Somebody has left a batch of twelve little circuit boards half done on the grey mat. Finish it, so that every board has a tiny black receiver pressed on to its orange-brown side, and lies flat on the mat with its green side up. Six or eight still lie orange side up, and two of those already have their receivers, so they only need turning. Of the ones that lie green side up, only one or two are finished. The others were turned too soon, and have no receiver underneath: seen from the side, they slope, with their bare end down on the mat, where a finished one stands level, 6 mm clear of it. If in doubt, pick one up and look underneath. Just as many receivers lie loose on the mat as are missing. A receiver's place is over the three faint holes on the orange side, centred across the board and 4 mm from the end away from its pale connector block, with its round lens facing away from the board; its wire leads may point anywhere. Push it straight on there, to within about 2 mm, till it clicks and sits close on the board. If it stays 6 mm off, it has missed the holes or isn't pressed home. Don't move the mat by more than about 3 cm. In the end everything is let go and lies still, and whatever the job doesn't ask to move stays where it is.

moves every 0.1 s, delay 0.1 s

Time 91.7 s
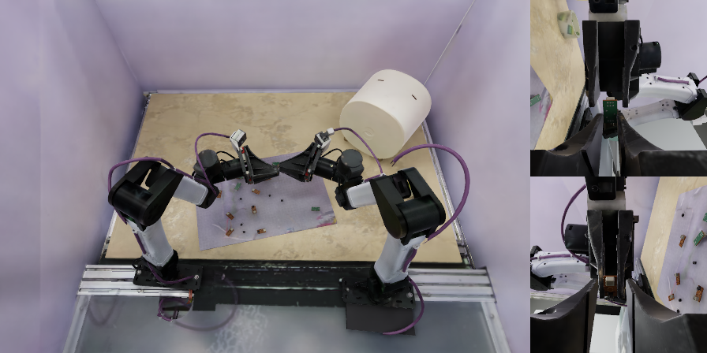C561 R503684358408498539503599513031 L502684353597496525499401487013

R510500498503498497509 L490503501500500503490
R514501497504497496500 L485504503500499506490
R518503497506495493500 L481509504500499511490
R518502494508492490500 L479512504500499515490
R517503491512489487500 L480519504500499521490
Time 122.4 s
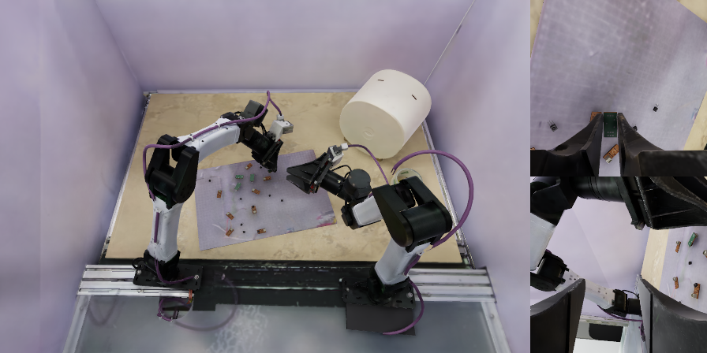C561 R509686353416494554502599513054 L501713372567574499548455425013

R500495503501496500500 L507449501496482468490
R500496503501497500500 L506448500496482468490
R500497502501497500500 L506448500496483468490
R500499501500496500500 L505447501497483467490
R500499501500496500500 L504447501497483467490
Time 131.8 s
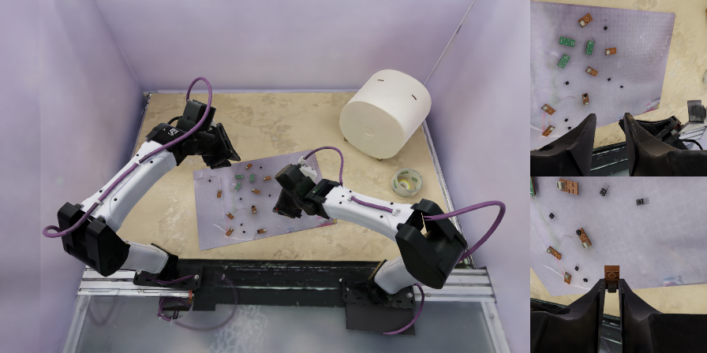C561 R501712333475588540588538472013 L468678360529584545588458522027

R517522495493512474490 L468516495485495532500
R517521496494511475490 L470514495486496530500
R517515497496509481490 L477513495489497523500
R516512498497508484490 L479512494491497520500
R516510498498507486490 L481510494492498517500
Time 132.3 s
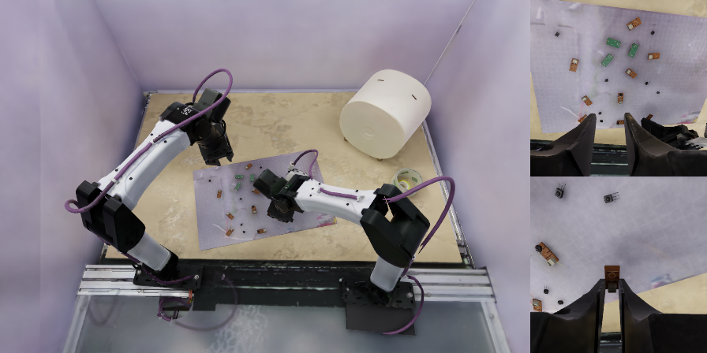C561 R502720331499594533592514463013 L461680360503593537595485528027

R513507500498506487490 L485508497493498514500
R511508500498505488490 L488509499494498512500
R511507499498504489490 L490509499494498511500
R511505499499503491490 L492509499495498509500
R511504499500503492490 L494508500496499508500
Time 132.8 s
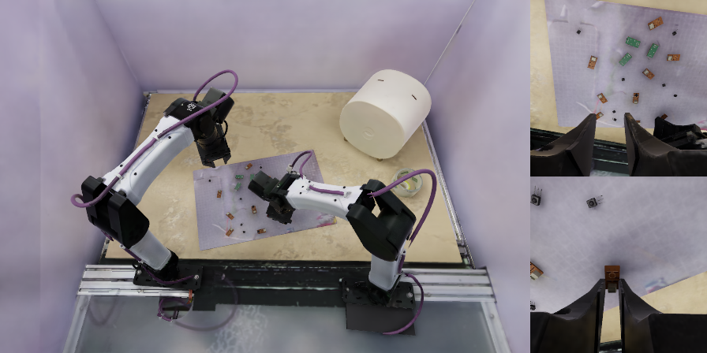C561 R503724332507595530592506460013 L458680359495594534595495530027

R510504500500503492490 L495508500496499506500
R509503500500503493490 L495507500496499506500
R508503501500503494490 L496507500497499505500
R507501501501502495490 L497505500498499503500
R506500502501502495490 L498501499
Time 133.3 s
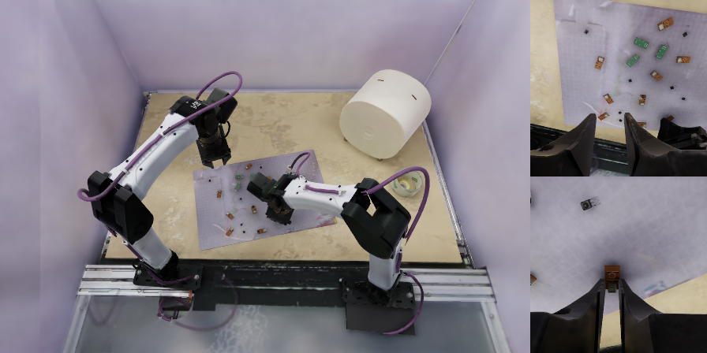C561 R503725331509595530591504460013 L457682359489595531595501530027

R506500502501502495490
R507500502501502495490
R507499502501502495490
R507498502501502495490
R506499501501502496490
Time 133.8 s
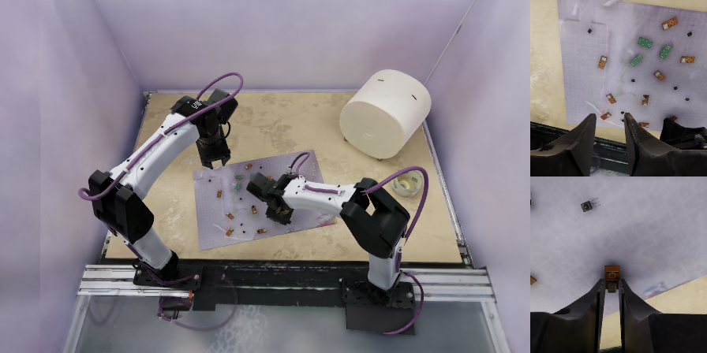C561 R503725332510595530591503459013 L457682359489595530595502530027

R506499500501502497490
R505500499
R503501499
R502501499
hold
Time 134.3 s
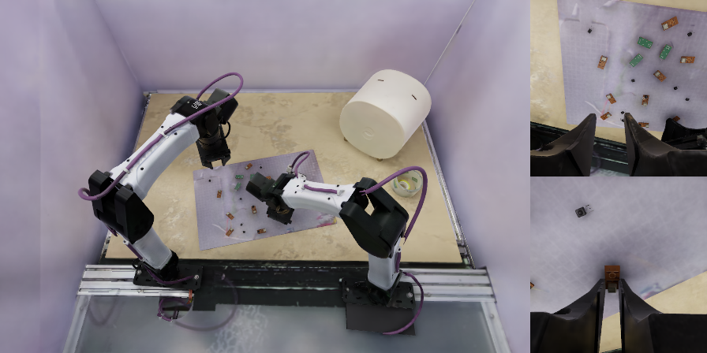C561 R505725332514594531591501458013 L457682359489595530595502530027

hold
R500501499499500500514 L501499501500500500508
R500501499500500500514 L501499501500500500508
R500501499499500500513 L501500500500500500506
hold
L500503499
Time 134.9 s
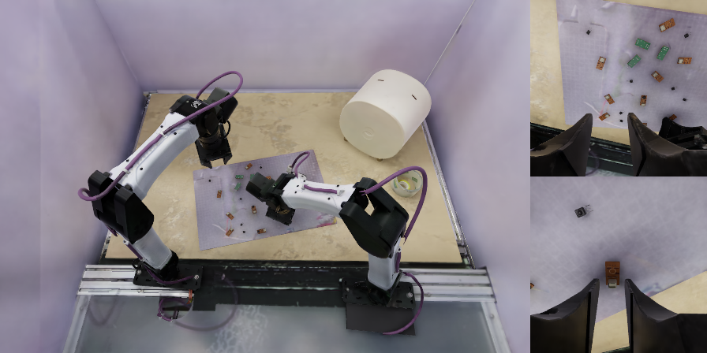C561 R505725332514594531591501458026 L457682360489594531595501531035

L500502499
L500502499
R500500499 L500503499
L500503499
R500495499 L503504499499503501500
R499492499 L505505498499505501500
R499484500 L510508498499510501500
R498476501 L514510498499514501500
R502469501 L519515498499520501500
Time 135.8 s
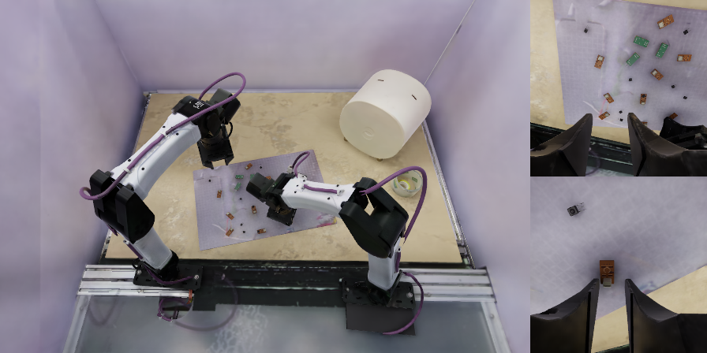C561 R505724331516594529591498458026 L459682359490594531597502526035

R507464499 L524519497499524501500
R518462495502499503500 L528521497498528501500
R525460493502499504500 L531521497499530500500
R536468492502499503500 L531520499499530500500
R547480488 L530519498499530500500
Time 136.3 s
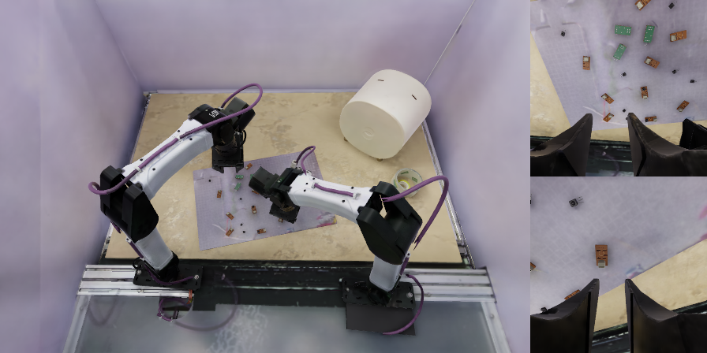C561 R510713330513594531590502457026 L468689356497595531600504498035

R542491488 L525515500499524500500
R541494487 L523515499499524499500
R540495489 L523515498499523499500
R539496489500497502500 L522514498499522499500
R540495490501497503500 L526516497499525500500
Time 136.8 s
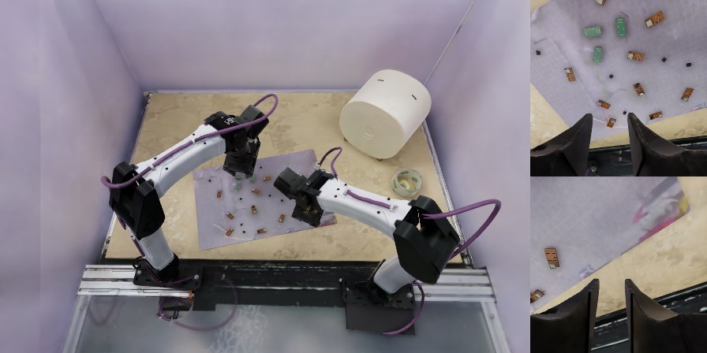C561 R528712325517594529590497456026 L476693355504595529596505472035

R539495490501497503500 L528518497499528500500
R528497493501497503500 L523515498499523499500
R523497494501497503500 L524515497499524499500
R519499495501496503500 L526515497500526499500
R517501494500496502500 L531518496499530499500
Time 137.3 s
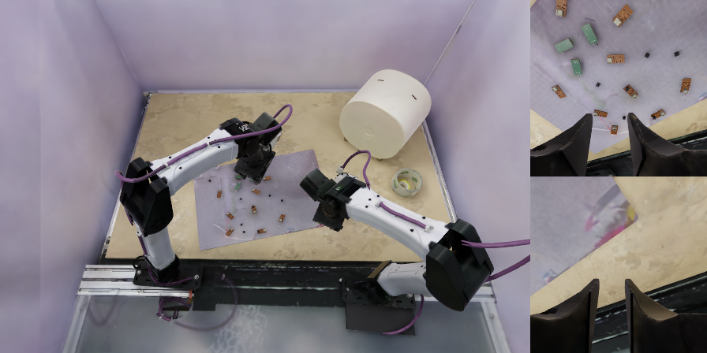C561 R540710321516594529590498456026 L483698354508596526586507449035

R514500496501497502500 L535520495499533499500
R505499499501496502500 L535519495499533498500
R502500499501497502500 L536516497499533497500
R501500499501498502500 L538512498500533496500
R500500499501498503500 L539511499500534496500
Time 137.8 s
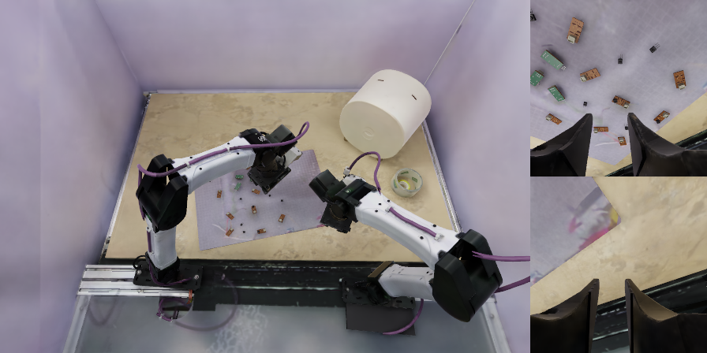C561 R543710320516594529590498457026 L493707350513598518562506422035

R500500500501498503500 L538512498500534496500
R500500500501498503500 L537513497500533496500
L533514498500532496500
R498499502 L530514498499531496500
R498500502 L526514499499529496500
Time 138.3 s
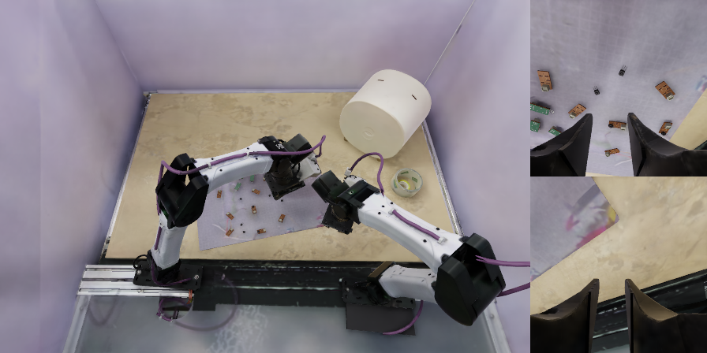C561 R544710320514595529591500458026 L503715348517598511532505405035

R498500502 L522515500499527496500
L518515500499524495500
L515513500499521495500
L513509500499516495500
L510509499499514496500
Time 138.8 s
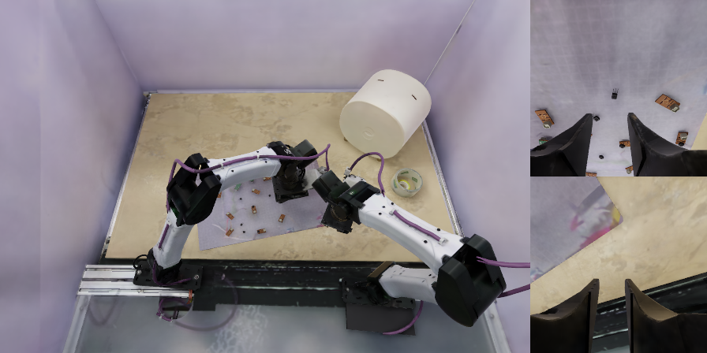C561 R543710320513594530591501459026 L506720349519598505509504400035

L508511497498512497500
L507511496498510497500
L506512495497508498500
L504512494497507498500
L503512494497506498500
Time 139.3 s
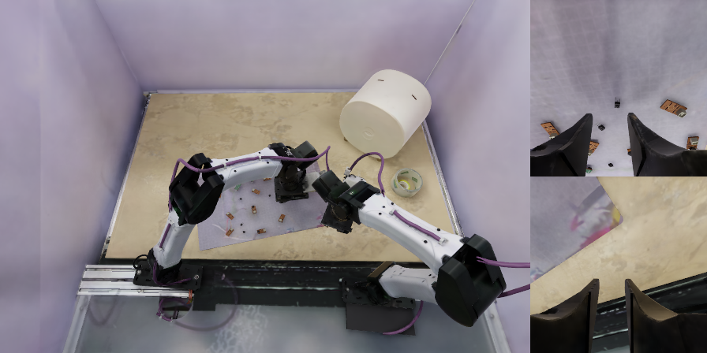C561 R543710320513594530591501459026 L507722349519598504502504400035

L503511494497506498500
L503509494496505498500
L503508494496505498500
L503507494496504498500
L503505495497504498500
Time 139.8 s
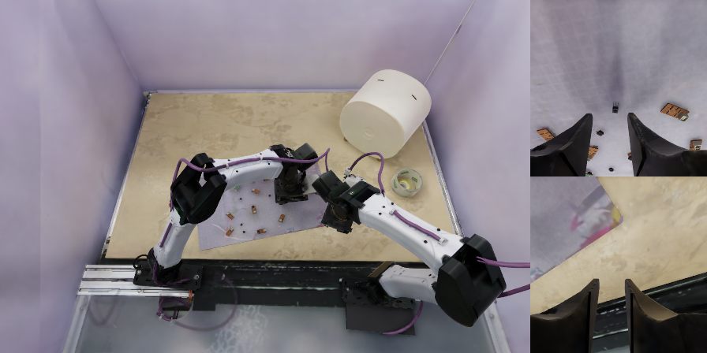C561 R543710320513594530591501459026 L507724349518598503500503400035

L503504495497504498500
L503504495497504498500
L503504495497504498484
L503504495497503498484
L502504496498502499488
L501503498
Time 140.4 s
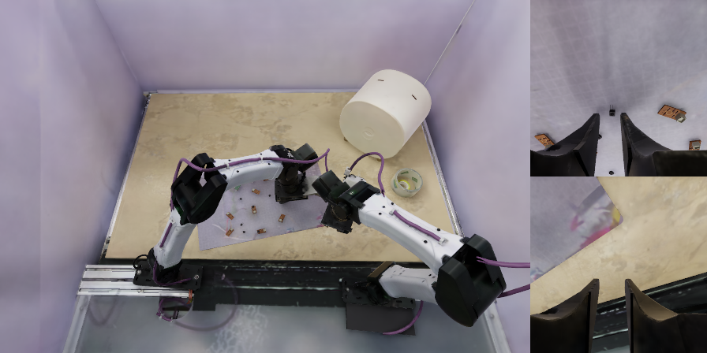C561 R543710320513594530591501459026 L507725347520598500497501400019

hold
hold
hold
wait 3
L499499500500500500495
L499499500500500500495
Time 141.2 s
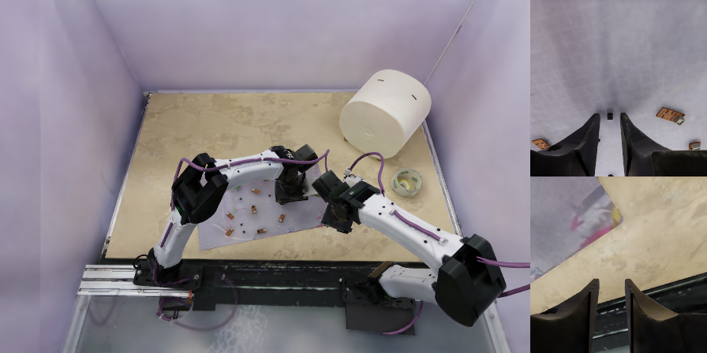C561 R543710320513594530591501459026 L508725347520598500497500400018

L499499500500500500495
L500499500500500500495
L500499500501500500495
L500499500501500500495
L500499500501500500495
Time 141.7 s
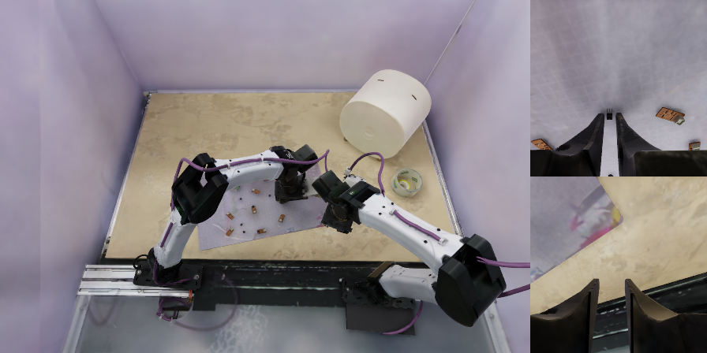C561 R543710320513594530591501459026 L507726347520598499497500400009

L500498501501500500495
L500498503501499500495
L500498503501499499495
L500498503
L500499503
L501498502501500500508
L501498502
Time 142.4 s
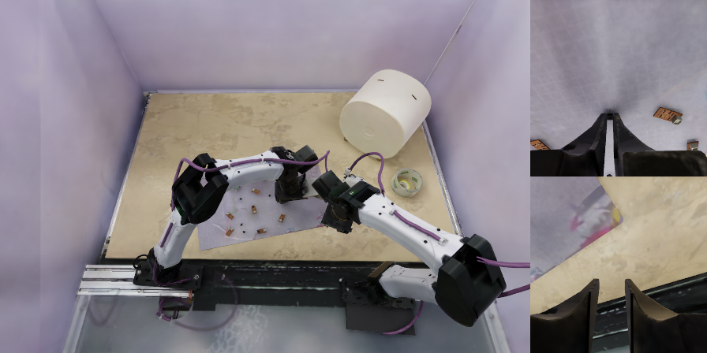C561 R543710320513594530591501459026 L507726346520598499496500400005

L501494501
L501491502
L499484503
L497477503501501499500
L491471506501504499500
L486465507501508499500
L477462512502513497500
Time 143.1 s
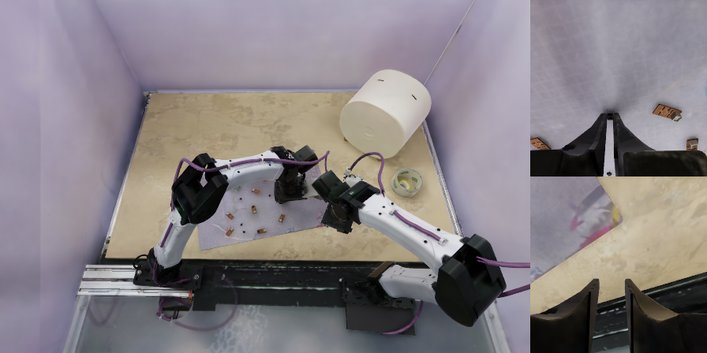C561 R543710320513594530591501459026 L506725346518598498493499400005

L469462516502516496500
L464471515501519496500
L463483510500520498500
L471492503498519499500
L478498500498518499500
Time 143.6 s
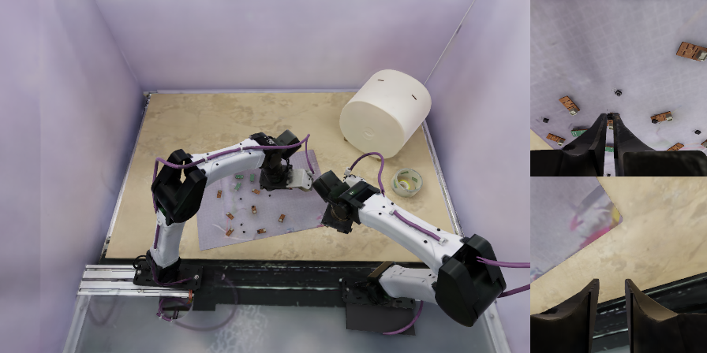C561 R543710320513594530591501459026 L494717354521598499477504403005

L484499499498516498500
L485497499498514497500
L491493500499510496500
L496493501500508496500
L499494500500506496500
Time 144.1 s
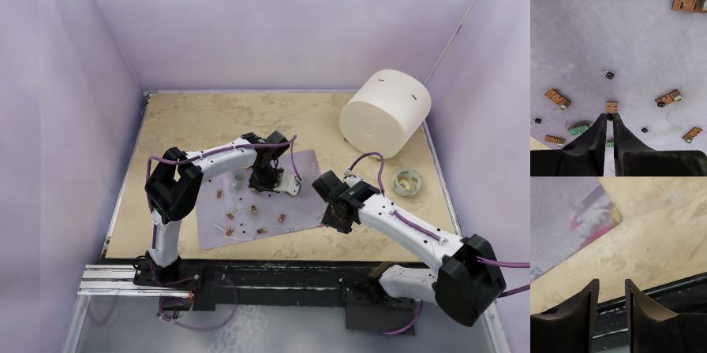C561 R543710320513594530591501459026 L488720355519598495464502407005

L499497499499506496500
L498496498498505496500
L499497499499504496500
L499498499499503496500
L500497498499503497500
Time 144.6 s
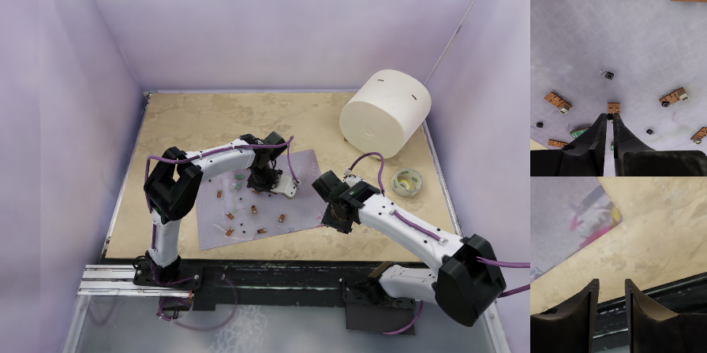C561 R543710320513594530591501459026 L488722355520598495459503409005

L501495498498502497500
L501493498498501497500
L501493498498501497500
L501493498498501497500
L501493498498501497500
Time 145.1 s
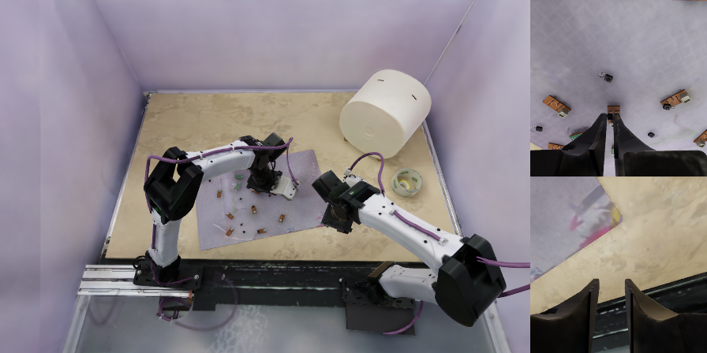C561 R543710320513594530591501459026 L488723355520598494458503409005

L500493498
L500493498
L500494498
L500496499
L499499499
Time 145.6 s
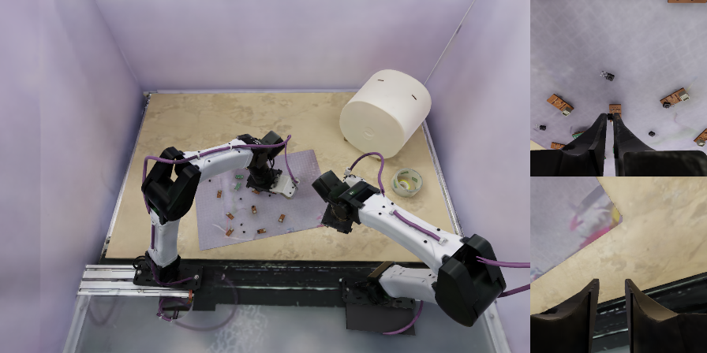C561 R543710320513595530591501459026 L489721355524597493458504410005

hold
hold
hold
hold
hold
L500501501500500500490
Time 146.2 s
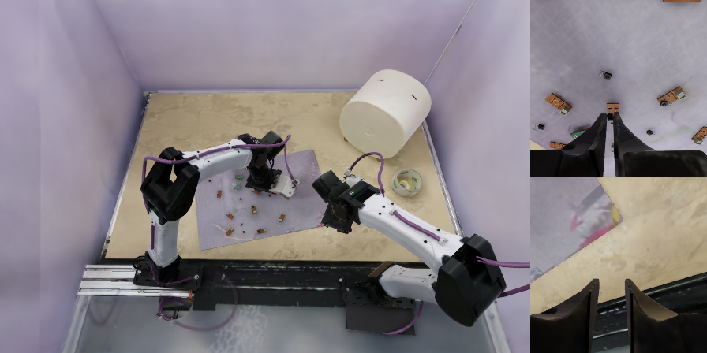C561 R543710320513594530591501459026 L488721355523597493457503410005

hold
L500502501500500501496
L500504500
L499506499499500502496
L499508499
L498511499498500503496
L498513498498500504496
L497515498497500504496
L497516497497500504496
L497516497497500504496
L497514497497500504496
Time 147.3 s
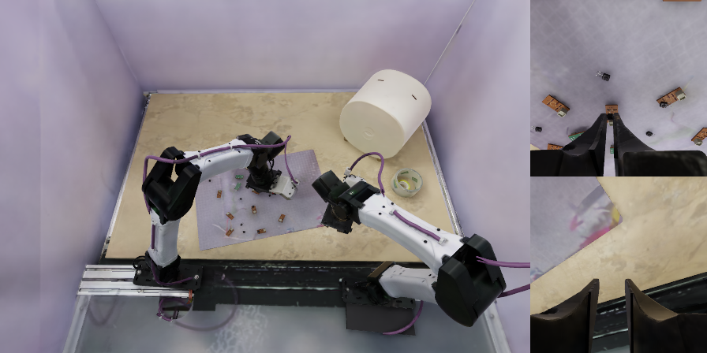C561 R543710320513594530591501459026 L488722355522597492457502410005

L496514497497500504496
L496515496497500504496
L495517495497500504496
L494519495496500505496
L494520494496500505496
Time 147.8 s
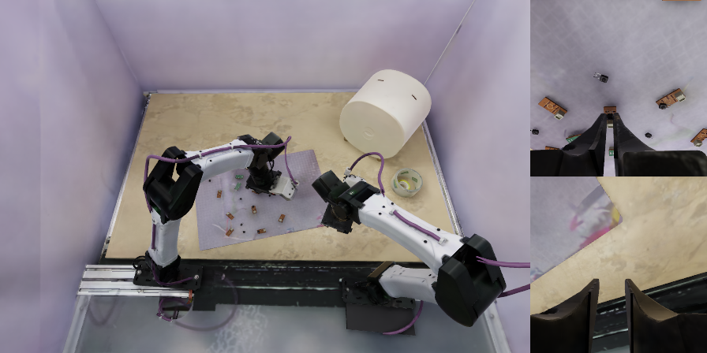C561 R543710320513594530591501459026 L488723354521597491457501410005

L493521493496500505496
L494518494496500505496
L494518494496500505496
L494518494496500505496
L494518494496500505496
L494518494496500505496
L494517494496500505496
L494516493496500504496
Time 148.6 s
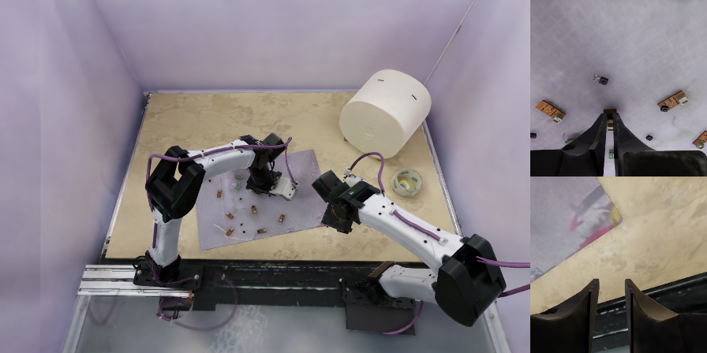C561 R543710320513594530591501459026 L487725355520598490457500409005

L494513493497500504496
L494513493497500503496
L494512493497500503496
L494512493497500503496
L495508494498500503514
L496505495498500502506
L499496499501500500500
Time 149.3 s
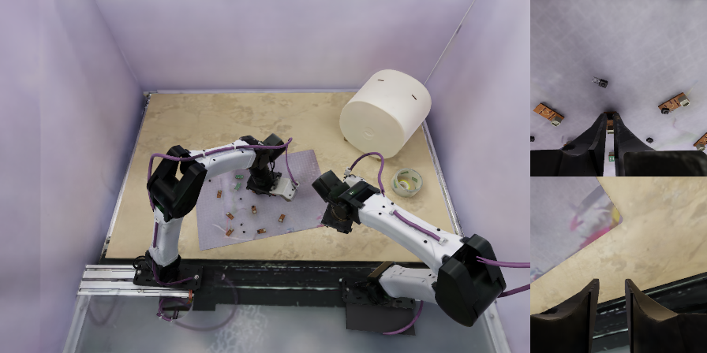C561 R543710320513594530591501459026 L487725355520598490457499410013

L502486502503500497500
L503484503504500497500
L503481504504500496500
L503481504504500496500
L503482504504500496500
L503482504504500496500
L503482504504500496500
L502482505504500496515
L500483505504500496515
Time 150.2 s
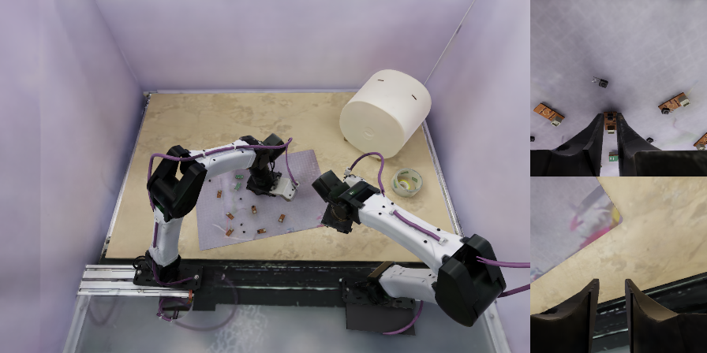C561 R543710320513594530591501459026 L487725355520598490457500410014

L494486506503500497511
L490491506502500498500
L489498504
L489502501
L492502500
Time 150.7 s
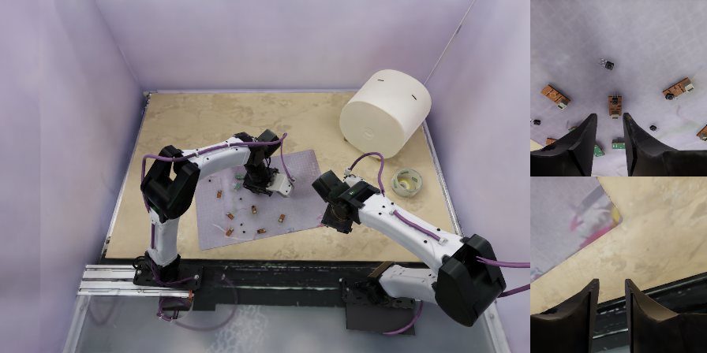C561 R543710320513594530591501459026 L484723357521597492458502409025

L494501501500501499500
L497500502
L500500502500500498500
L501501500
L502502500
